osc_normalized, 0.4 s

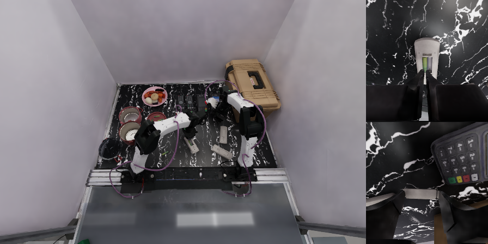R 396 -241 34, 9 18 -98, 89 -46 0, 61. L 224 -7 67, 18 10 -98, 43 -90 -1, 4. Camera -179 32 952, 50 0 -86, -1 -100 0

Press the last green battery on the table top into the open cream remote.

[0.000, 0.000, 0.000, 0.000, 0.000, 0.000, -0.20, -0.092, 0.178, 0.110, -0.059, -0.002, -0.453, 0.39]
